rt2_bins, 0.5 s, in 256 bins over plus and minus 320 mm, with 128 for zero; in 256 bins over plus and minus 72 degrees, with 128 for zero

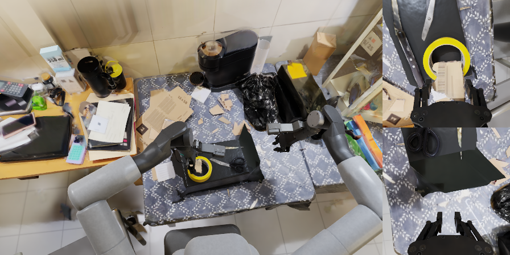R 461 -338 195, 3 37 -93, 100 -8 0, 22. L 411 22 224, -3 -17 -98, -98 17 0, 61. Camera 79 48 1250, 44 -2 -90, -9 -100 -2

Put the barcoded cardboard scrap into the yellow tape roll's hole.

0 128 128 128 128 128 128 177 128 123 114 146 125 128 43
